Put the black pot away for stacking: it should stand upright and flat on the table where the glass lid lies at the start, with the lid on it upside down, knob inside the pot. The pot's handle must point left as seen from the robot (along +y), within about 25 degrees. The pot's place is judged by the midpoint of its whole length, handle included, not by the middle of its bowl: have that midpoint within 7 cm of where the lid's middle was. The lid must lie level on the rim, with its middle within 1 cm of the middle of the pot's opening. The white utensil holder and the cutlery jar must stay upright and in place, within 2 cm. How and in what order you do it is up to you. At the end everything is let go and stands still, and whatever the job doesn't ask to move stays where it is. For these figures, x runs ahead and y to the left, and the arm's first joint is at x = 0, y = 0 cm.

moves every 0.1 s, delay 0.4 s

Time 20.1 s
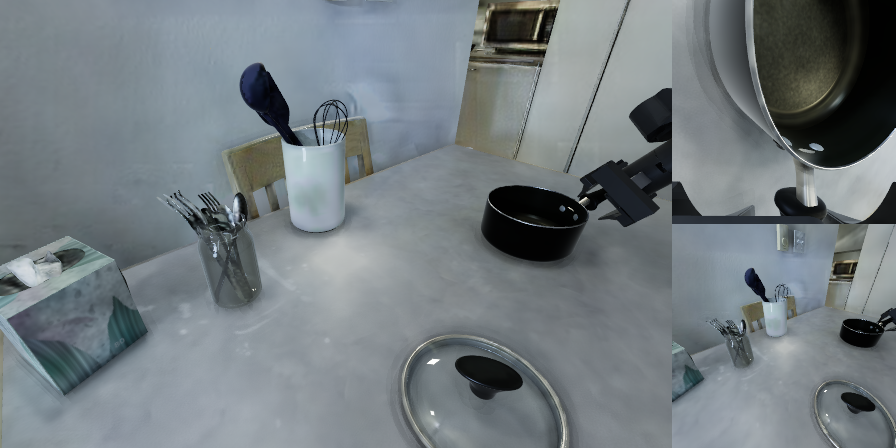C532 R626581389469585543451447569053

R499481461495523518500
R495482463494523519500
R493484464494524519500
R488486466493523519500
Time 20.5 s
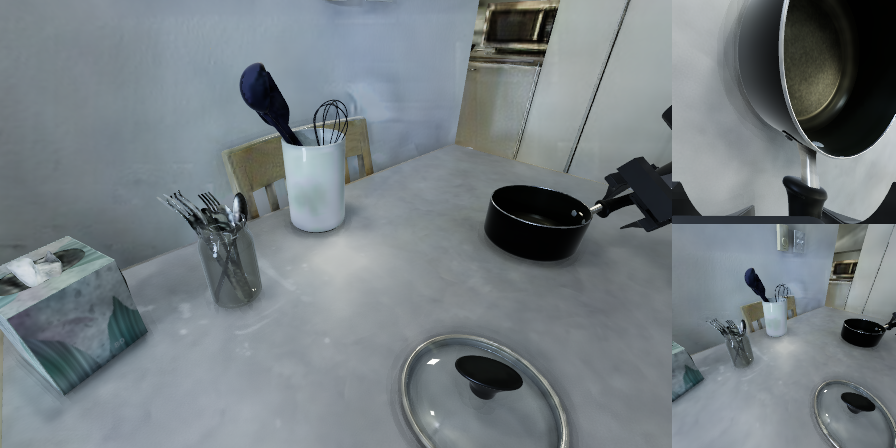C532 R629579377465583544469446578053

R485487466492523519500
R484488468492523519500
R484489469491524518500
R483489471491524518500
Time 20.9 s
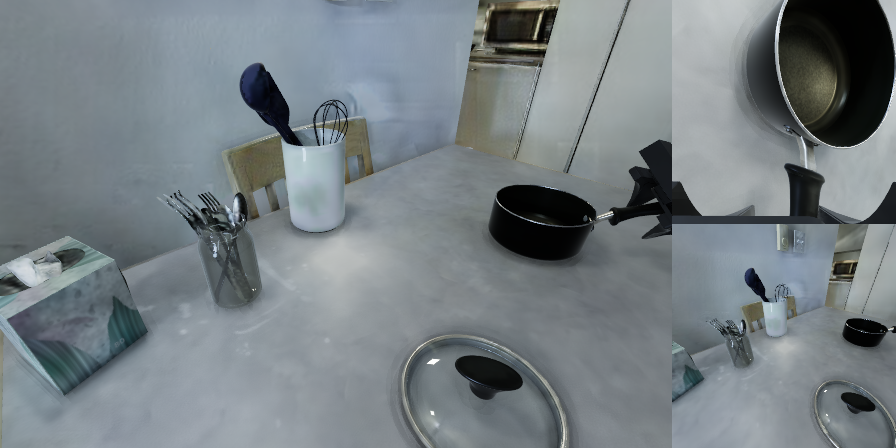C532 R629577366463582545496450587053

R483490473491524518500
R484491473490524517500
R484492474490525517500
R484492475489525517500
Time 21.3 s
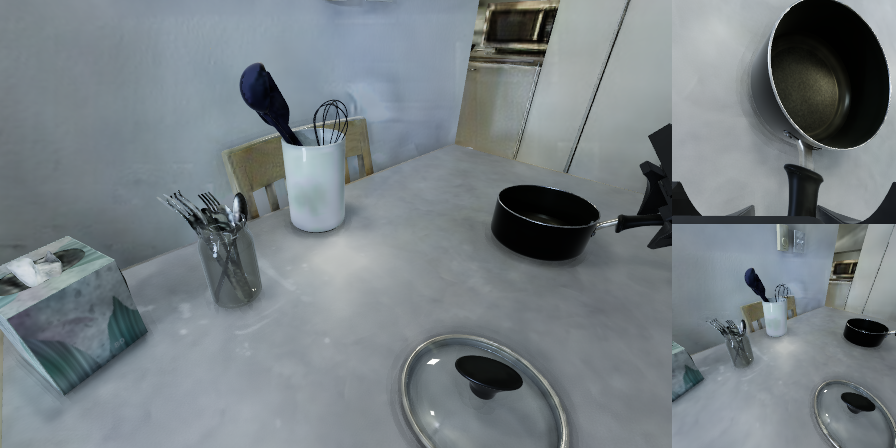C532 R626576359461580545519459589053

R484492476489525517500
R485492477489525516500
R485492477488525516500
R484493478488525516500
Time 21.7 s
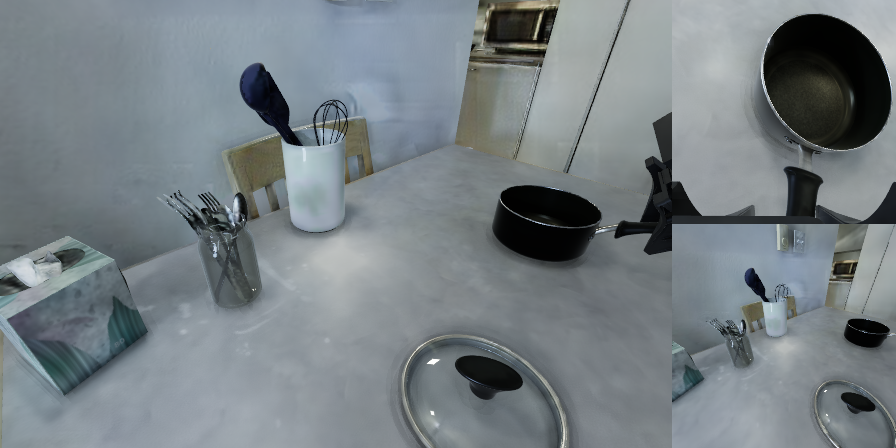C532 R620575353458579545546476586053

R484493478488525516500
R484493479488525516500
R483493480487525515500
R483492482488525515500
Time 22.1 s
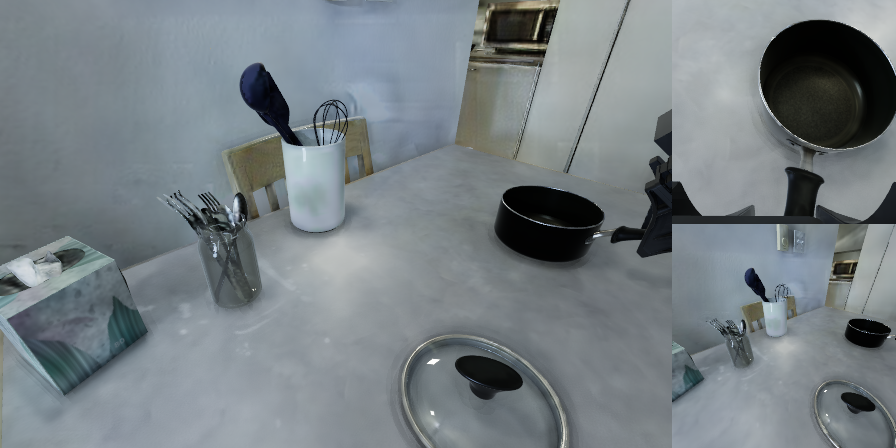C532 R615574349456578545566494575053

R482492483488525515500
R481491484488525516500
R481491485488525516500
R480491486488525516500
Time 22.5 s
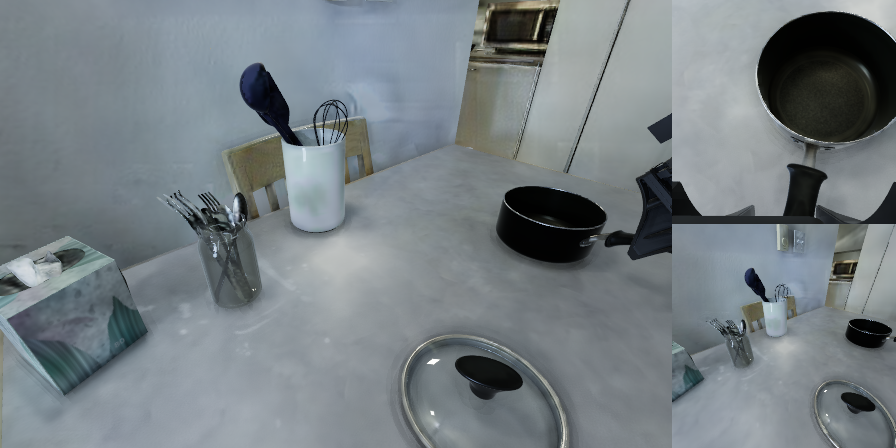C532 R610574345455578545580513558053

R478492487488525516500
R476492489488525516500
R475492491488525516500
R473493494489525516500
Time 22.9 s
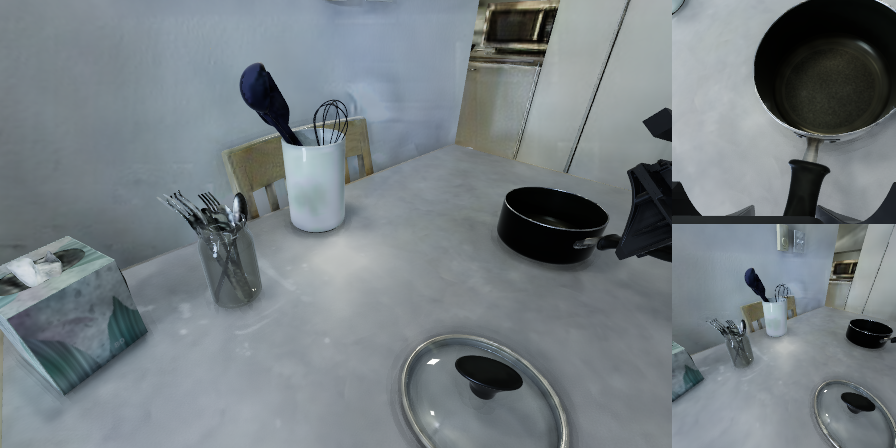C532 R605574342455578544587529539053

R471494496489525516500
R468495500489525516500
R467497502488525516500
R464497507487525516500
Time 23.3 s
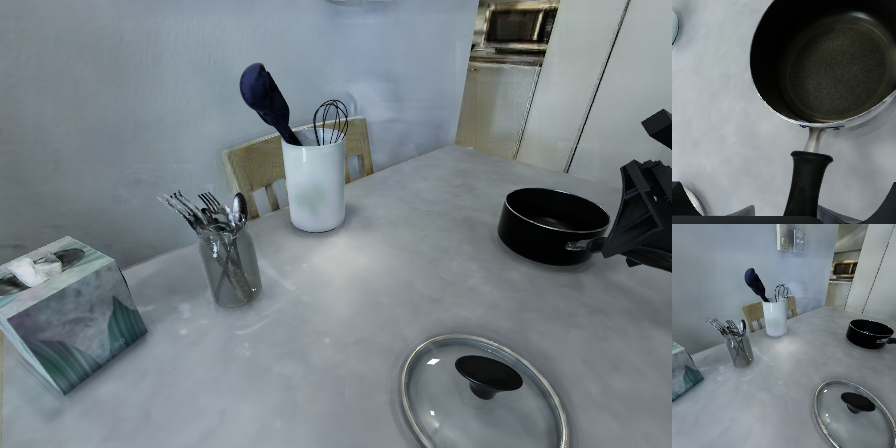C532 R598573338454578543588544515053

R462494512488525516500
R458489519490525517500
R455486522490525517500
R454486526490525517500
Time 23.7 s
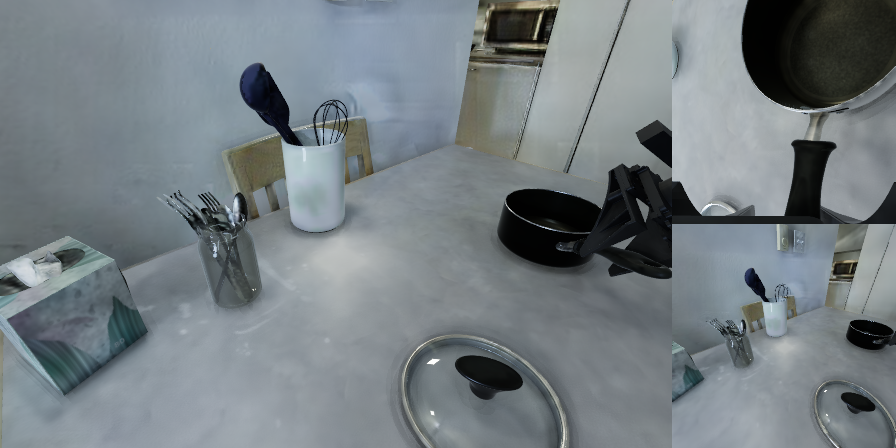C532 R588574335453578541582556485053

R454487529490525517500
R460488531490524516500
R466489530491522514500
R472489528493519512500
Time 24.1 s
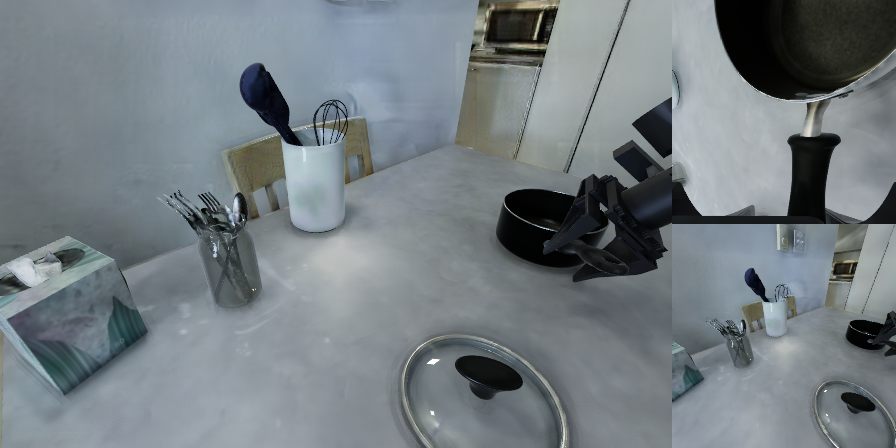C532 R578574338452579539570561464053

R478490523494516510500
R482491519495513508500
R486492515496511507500
R488494512497509505500
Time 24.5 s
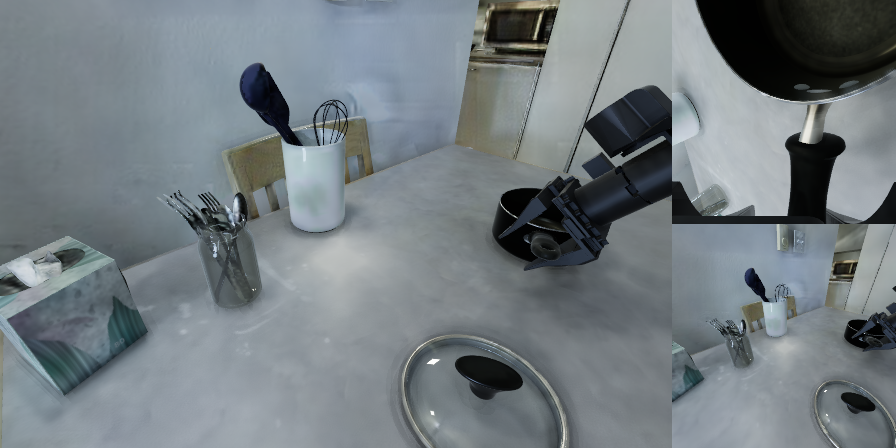C532 R565574347450577540551563442053

R492495508498507504500
R496497503499505502495
R499500498500504501495
R500500498500503501495
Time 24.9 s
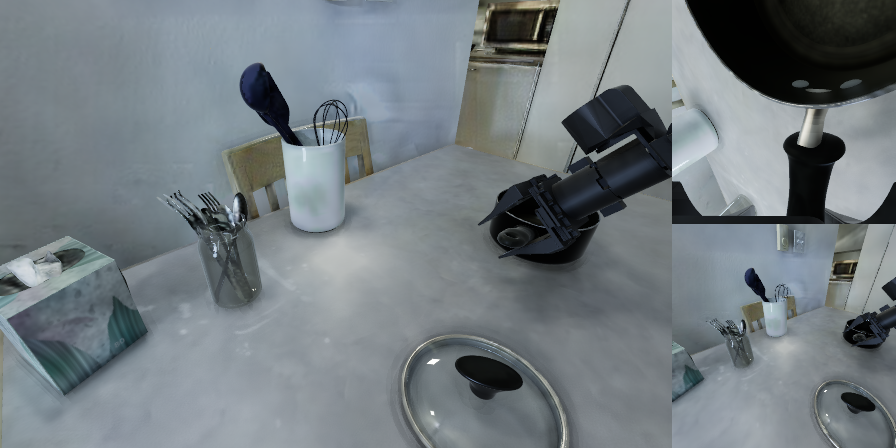C532 R560573351449576541541563434053

R501501496500503501495
R503503493501502501495
R503503494501502500495
R501500495502502501495
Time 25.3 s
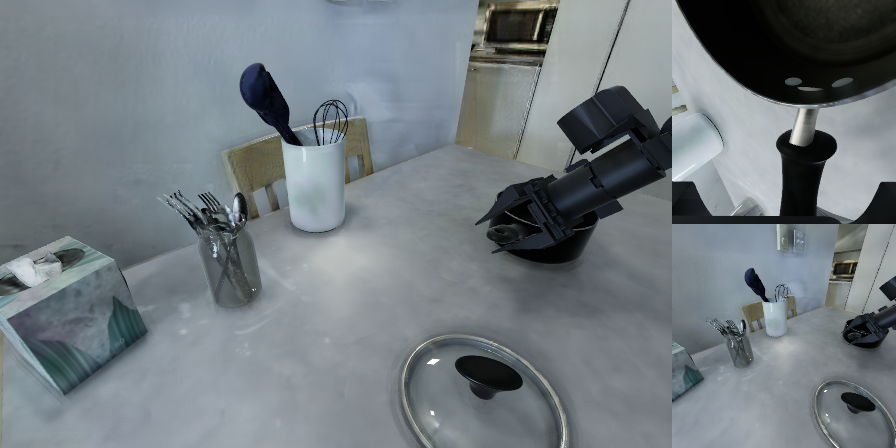C532 R560573352449576541539563432046

R499494499503502502495
R499494498503502501495
R500495497502502501495
R500495497502502501495
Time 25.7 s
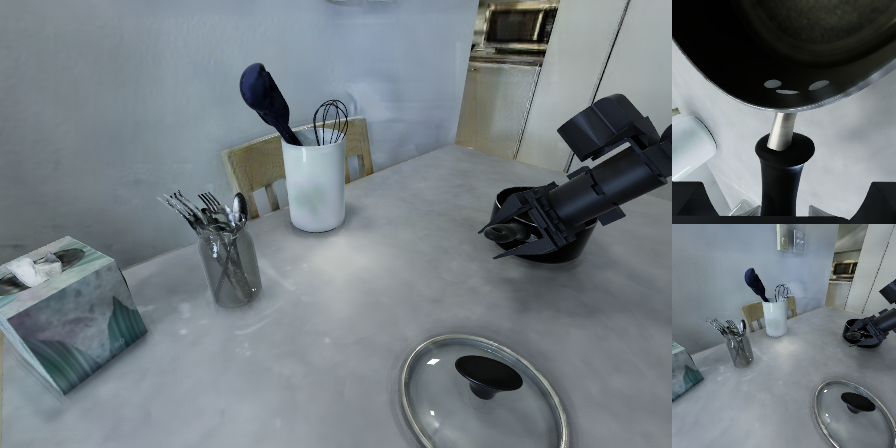C532 R560575351449577540539561431035

R501495498502502501495
R501494498501501500495
R501494499501501500495
R501495499500500500508
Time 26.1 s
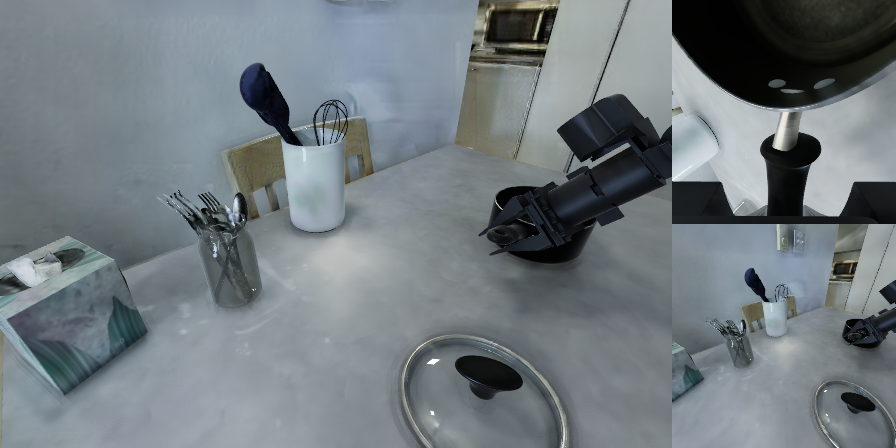C532 R560575351449576541538562432029

R501496498
R500496498
R500497499
R501497499
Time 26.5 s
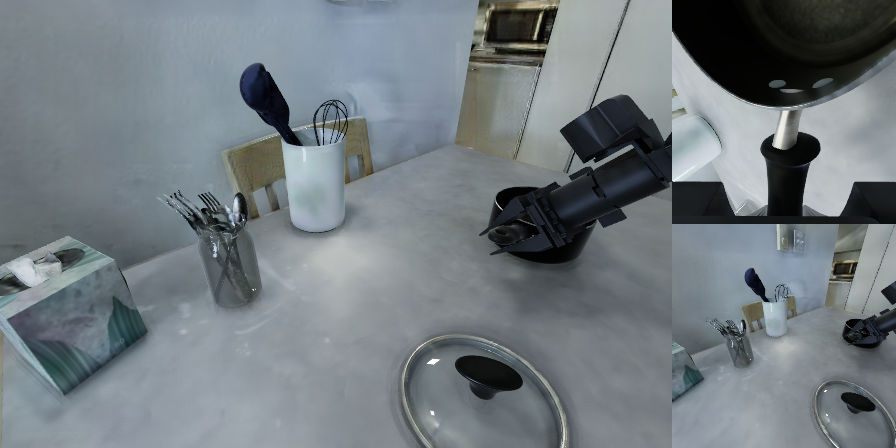C532 R560575351449575542537563432028

R500497499
R500497499
R500498500
hold
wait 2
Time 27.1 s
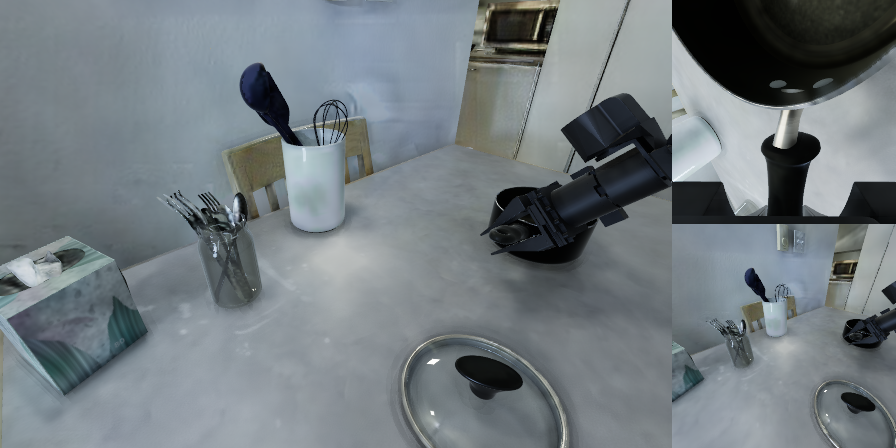C532 R560575350450575542537563432028

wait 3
R499498500
R499498500
R487497495
R475497489
R462497483
R453497480
R455499484
R458505488
R460513493500504499500
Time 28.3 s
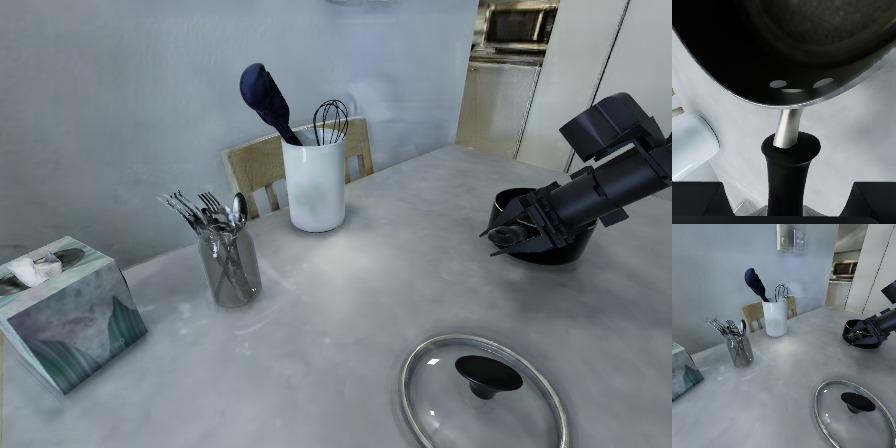C532 R557574347450576541538562432029

R460518494500505498500
R469519497500505498500
R468517493500504499500
R465516492500504499500
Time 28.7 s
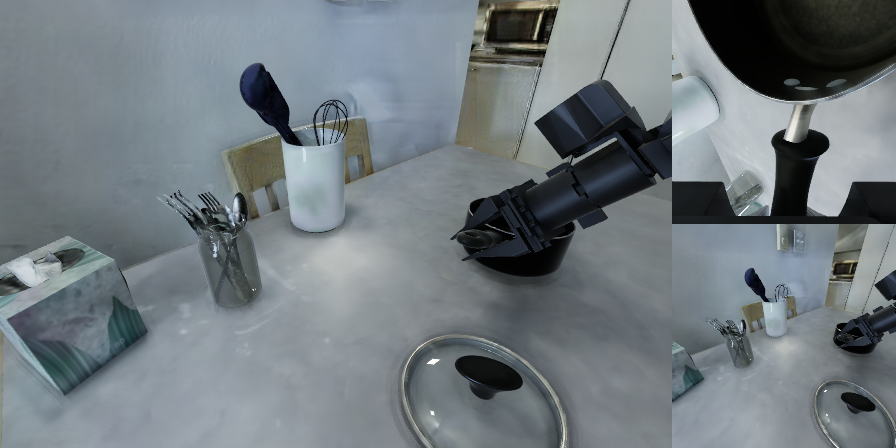C532 R542569339447574540539564434028

R459516491500504499500
R465516493500503499500
R465516490
R464516490500503499500
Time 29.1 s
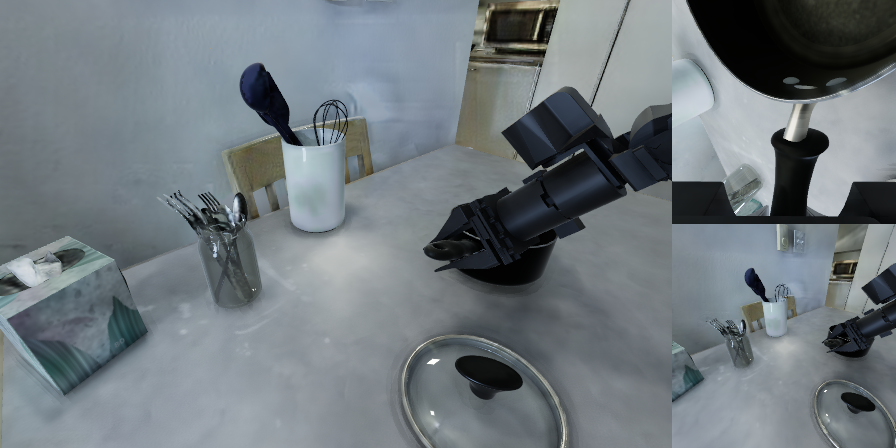C532 R533570335448575541539563433028

R461517491501504499500
R469518493501504499500
R471519491500503498500
R475519494500503498500
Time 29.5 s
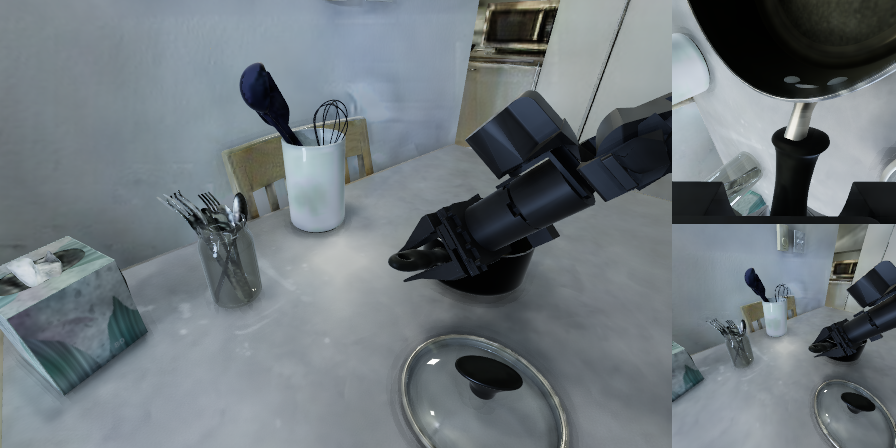C532 R521569330448575540539563433028

R476519498500504499500
R479520498500503498500
R482521498500503498500
R487521499501503498500
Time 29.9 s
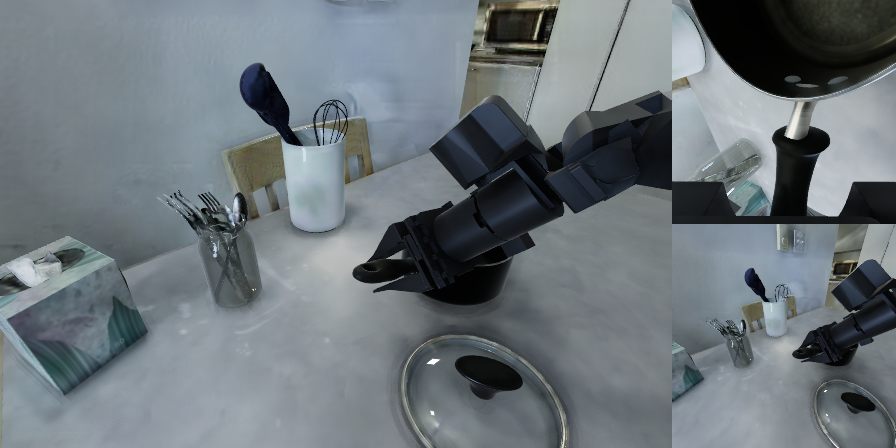C532 R511569325447575541539564433028

R489521499501503498500
R489521500
R487521500
R486521499
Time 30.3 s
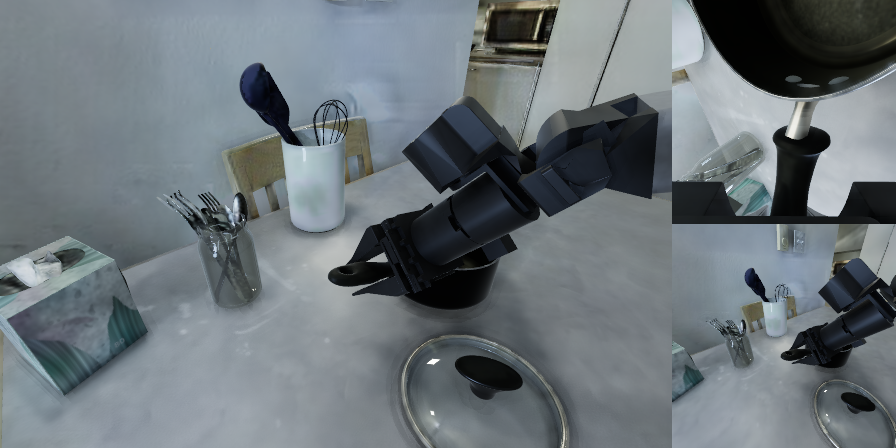C532 R507569324448575541538563433028

R486520498
R487520498
R490520500
R492520501
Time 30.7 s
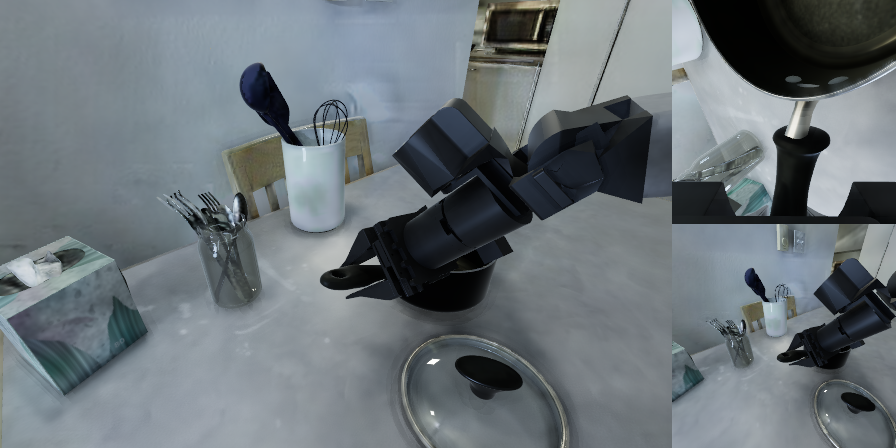C532 R505569323449575542538563433028

R494520503500501500540
R494520503501502500540
R494520503501502500533
R494520504501502500512
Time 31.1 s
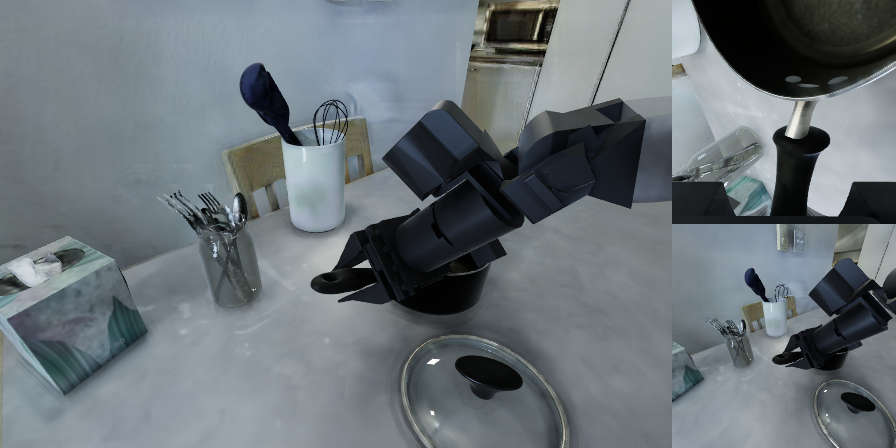C532 R503569322449575542538563433028

R495520504
R497519504
R499512504
R499503503
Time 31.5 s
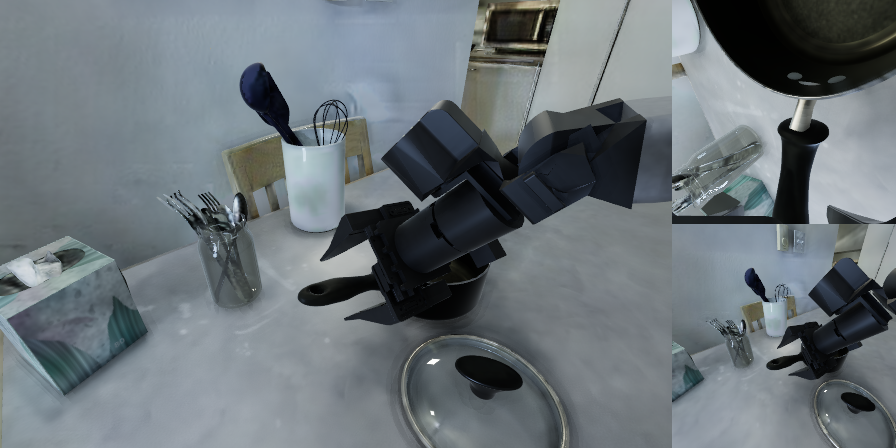C532 R502569321448575542538563432072

R499498502
R500497501
hold
hold
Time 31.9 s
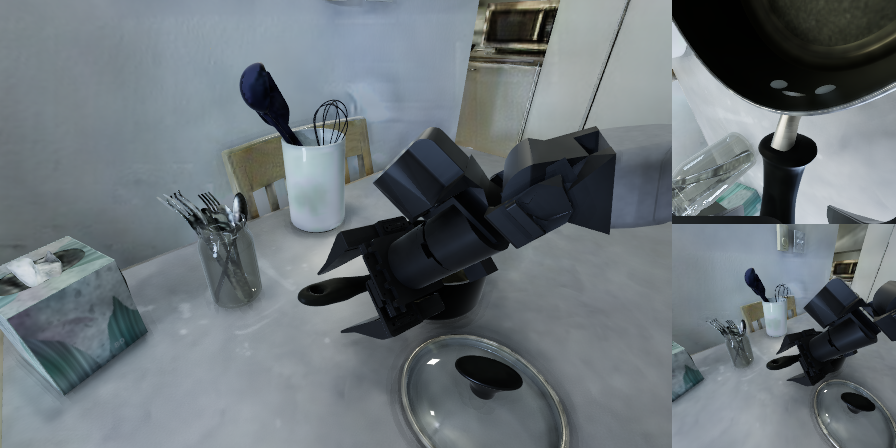C532 R501575322450576542538563432072

hold
R506487495500498499500
R511475491501497498500
R516463487502496497500
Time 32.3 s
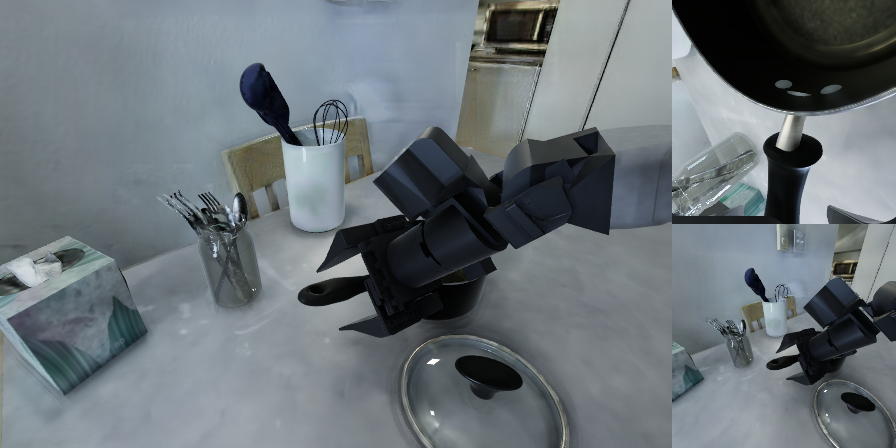C532 R501575322449575543537564433072

R520450484503495497500
R523441482506492497500
R526441482508489497500
R531453482512485495500
R534467482514482492500
R533477483517479492500
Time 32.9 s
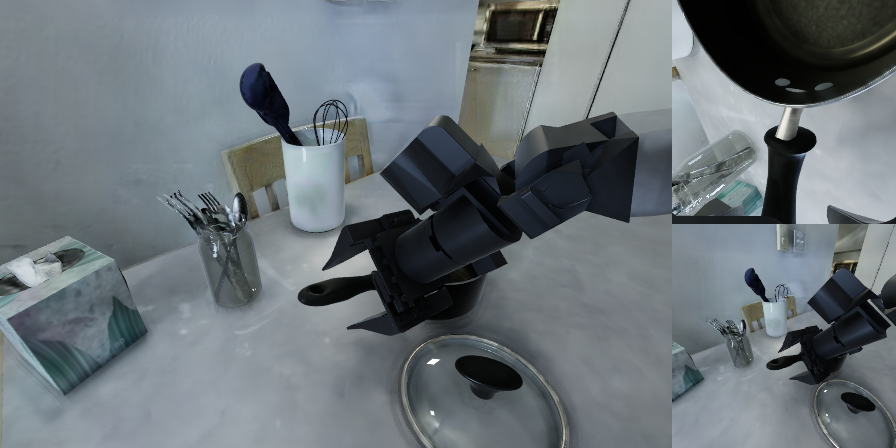C532 R504568320450575543539564434072

R529477485519477493500
R527476487521476495500
R525473488522476497500
R523475488522476498500
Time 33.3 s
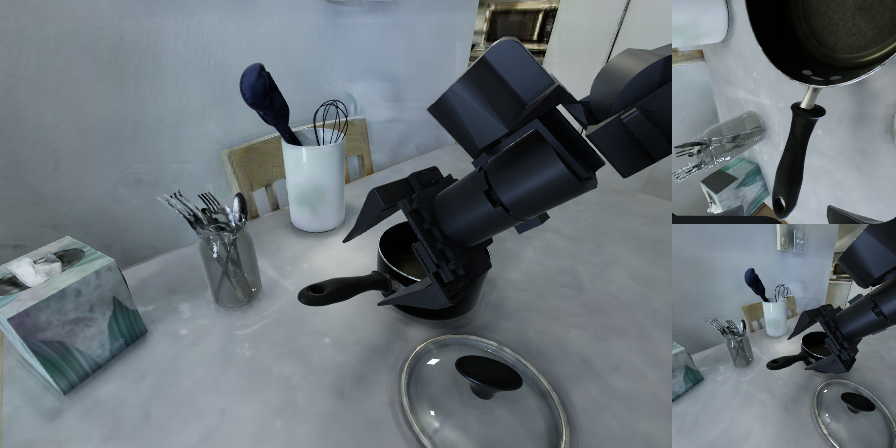C532 R511558315448574543549567445072

R522478488523476498500
R521483489523476498500
R521487489523476498500
R521488489523476497500
